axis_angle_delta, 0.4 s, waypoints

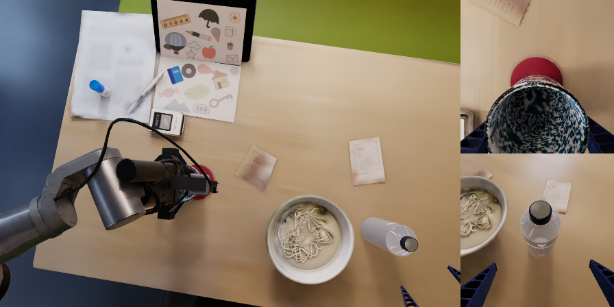R 268 -409 202, 60 38 -70, 53 -84 0, 103. L 368 128 92, 4 -31 -95, -99 -12 -1, 88. Camera 407 16 904, 6 2 -100, 18 -98 -1

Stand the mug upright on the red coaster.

right position: 0.0 0.0 0.0; rotation: 0.87 0.47 -0.18 0.1; gripper: 10.3
left position: 0.4 -2.4 -2.5; rotation: 0.05 0.03 -1.00 6.9; gripper: 4.7
